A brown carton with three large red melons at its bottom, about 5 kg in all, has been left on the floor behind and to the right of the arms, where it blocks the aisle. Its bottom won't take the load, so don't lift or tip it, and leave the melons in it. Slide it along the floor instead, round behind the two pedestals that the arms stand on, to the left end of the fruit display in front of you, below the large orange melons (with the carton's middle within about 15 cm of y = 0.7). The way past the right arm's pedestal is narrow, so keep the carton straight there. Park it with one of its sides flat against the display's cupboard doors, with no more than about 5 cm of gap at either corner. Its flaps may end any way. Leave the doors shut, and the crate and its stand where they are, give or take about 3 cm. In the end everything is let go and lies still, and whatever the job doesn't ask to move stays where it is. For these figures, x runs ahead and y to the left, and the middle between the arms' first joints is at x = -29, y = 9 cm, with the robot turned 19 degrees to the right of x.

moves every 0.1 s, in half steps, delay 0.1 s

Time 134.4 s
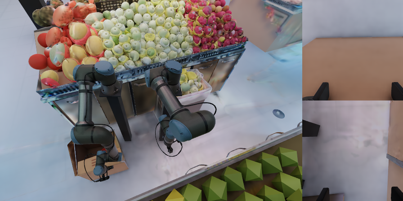C553 R534811353500600500534500406087 L387892323494598520404500472088

L495502517504498501500
L495502517
L493502519
L494502519
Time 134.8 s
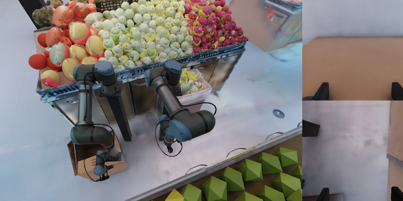C553 R534811353500600500534500406087 L387892324494598520404500471088

L495502517
L496502513
L496502513
L497502512
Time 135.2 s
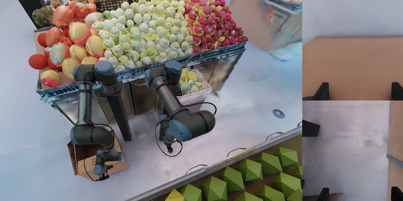C553 R534811353500600500534500406087 L386892325494598520404500471088

L497502512
L500500500500500500500
hold
L501500498
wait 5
L501512496502500501500
L502524492504500501500
L503534488506500502500
L505534491506500502500
L505532491506498502500
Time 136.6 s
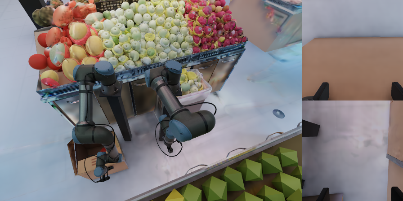C553 R534811353500600500534500406087 L387895323493597522404500471088

L504526495
L499512502
L497502512
L494498515
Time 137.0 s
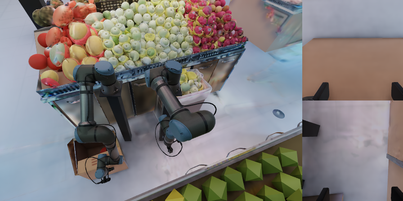C553 R534811353500600500534500406087 L387900323492597525404500471088

L493498510
L492498512
L492496514
L491498518
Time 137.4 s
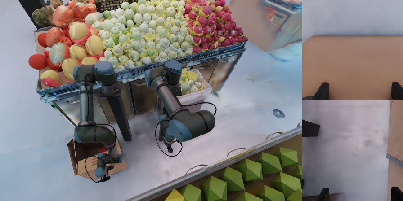C553 R534811353500600500534500406087 L386899325492597524404500471088

L490500526
L490500528504498501500
L489498532
L489496530
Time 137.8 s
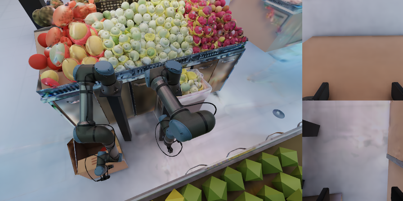C553 R534811353500600500534500406087 L385899327492597524405500470088

L489496530
L489498530
L490500528
L489498530
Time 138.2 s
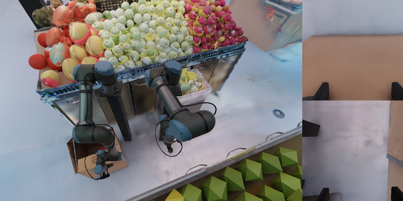C553 R534811353500600500534500406087 L384898330492597524405500470088

L489498530502498501500
L489496530
L485496544
L484492541
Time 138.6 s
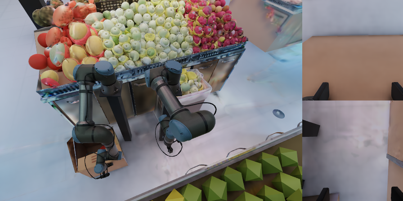C553 R534811353500600500534500406087 L383898332492597524405500469088

L484498541504498501500
L481494538
L484500535
L476494547
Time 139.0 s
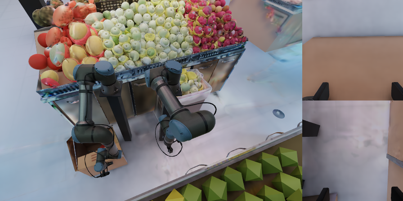C553 R534811353500600500534500406087 L382897336492597524405500469088

L490500528
L481496544504498501500
L481496538
L486498535
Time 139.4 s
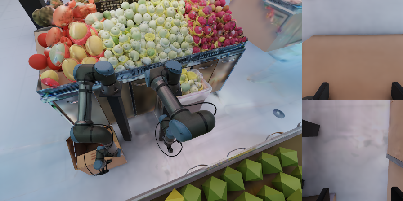C553 R534811353500600500534500406087 L381897339492597524405500468088

L481496538
L489498530
L484494541502498501500
L489496530
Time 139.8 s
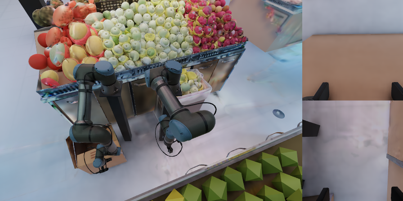C553 R534811353500600500534500406087 L379897342492597524405500468088

L481492544
L488498526
L478492546
L500500500500500500500
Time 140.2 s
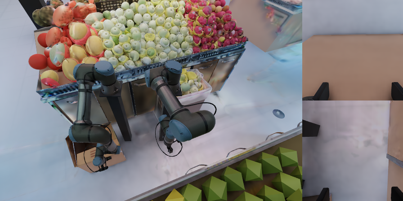C553 R534811353500600500534500406087 L378896346492597525406500467088

L500500500
L514508475
L507502481
L504502493
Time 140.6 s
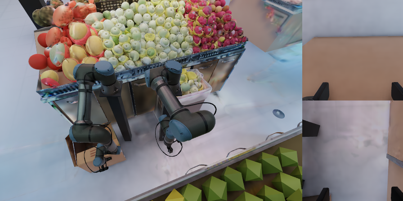C553 R534811353500600500534500406087 L378896345491597525406500467088

hold
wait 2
L500512500504498501500
L501524498508498502500
L499520502506498502500
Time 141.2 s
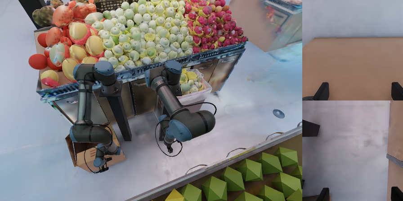C553 R534811353500600500534500406087 L379897344491596525406500467088

L497506510
L494494515
L493494510
L493494510
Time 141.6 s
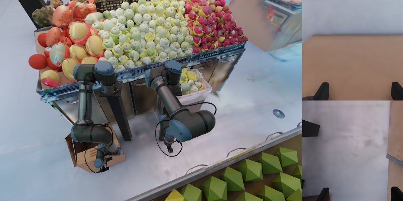C553 R534811353500600500534500406087 L378899346491596528406501466088

L492498514
L489498516499498502500
L489498518
L489496524
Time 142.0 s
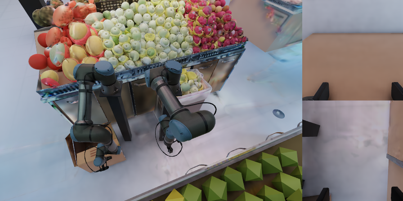C553 R534811353500600500534500406087 L377899348490596527406500466088

L487496530
L487496530
L487496530
L489496530
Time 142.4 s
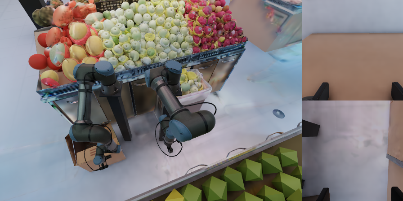C553 R534811353500600500534500406087 L376898350490596526406500465088

L489496530502498499500
L486494542
L481494543
L482496549
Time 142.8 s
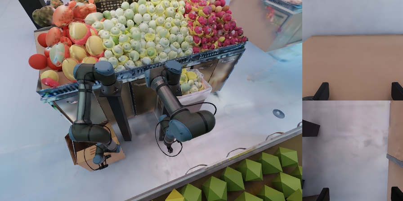C553 R534811353500600500534500406087 L375898352490596526406500465088

L478492546
L483494543
L480492542501498502500
L479492552
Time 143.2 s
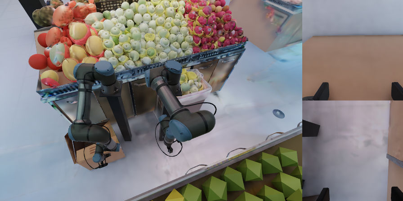C553 R534811353500600500534500406087 L374897355491596526407500464088

L476490547
L484498539
L475492551
L488500528
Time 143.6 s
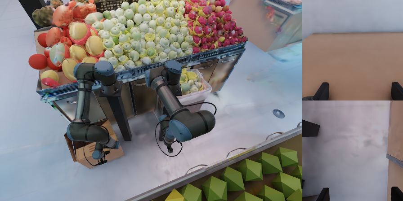C553 R534811353500600500534500406087 L372896360490596526407500464088

L480496542504498501500
L487498530
L491498533
L490496535
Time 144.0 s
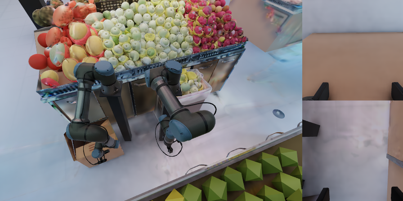C553 R534811353500600500534500406087 L370896363490596526407500463088

L488494542
L483492545
L489498530
L487494538502498501500
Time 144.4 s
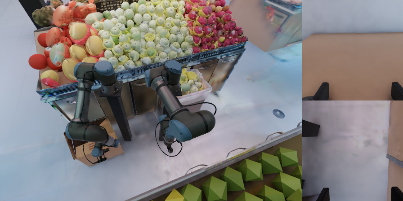C553 R534811353500600500534500406087 L368895367489596526407500463088

L489496530
L489496532
L489496532
L488494534
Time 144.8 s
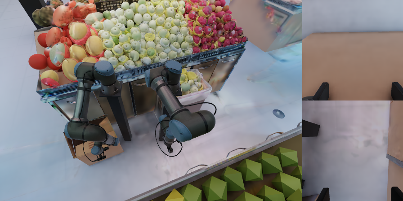C553 R534811353500600500534500406087 L367895370489596526407500462088

L482494541
L492498529
L483494539
L493498523
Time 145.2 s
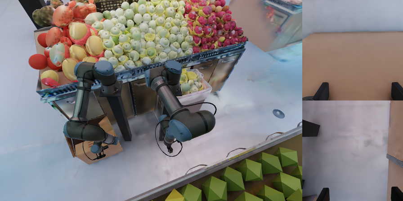C553 R534811353500600500534500406087 L366894373489596526407500462088

L486494533
L492498521
L494498521502498501500
L494498521
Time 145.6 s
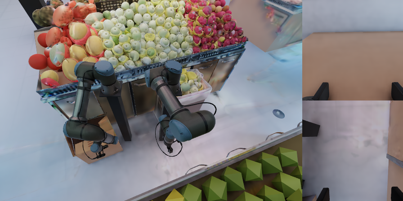C553 R534811353500600500534500406087 L364894375489596526407500462088

L496496522
L492496527
L494500519
L490496528
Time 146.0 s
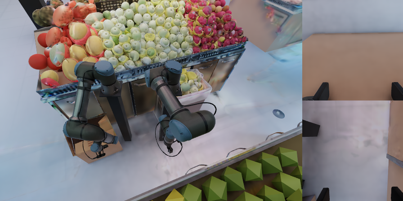C553 R534811353500600500534500406087 L364894377489596526408500462088

L493500517
L490498520
L496500515
L497500516
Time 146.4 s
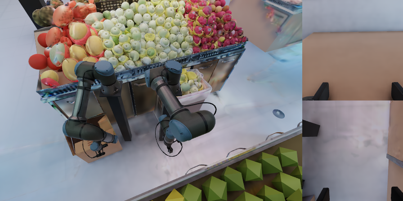C553 R534811353500600500534500406087 L363893378489596526408500462088

L497500516
L497498518
L497498518
L496498520
L497498516
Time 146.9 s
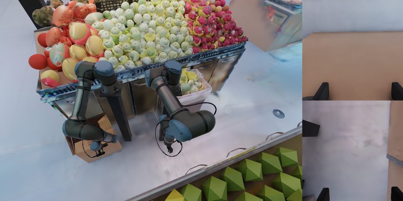C553 R534811353500600500534500406087 L362893379489596526408499461088

L497498518
L497498518
L497498516
L498498514
